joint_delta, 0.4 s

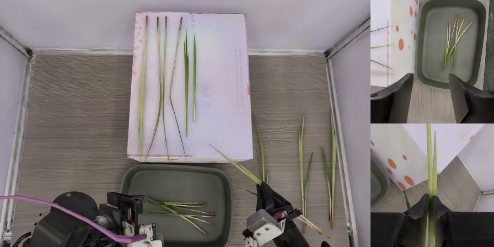R joints 25 43 46 -23 -1 -38, 269 -196 260, 84 42 -35, 54 -61 57, 6. L joints -34 83 105 -76 30 48, 223 78 328, 14 -70 -70, -99 -3 -16, 52. Camera 298 -5 851, 21 -2 -98, -1 -100 2

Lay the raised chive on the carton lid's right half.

R806591438760696263497 L500500500500500500501
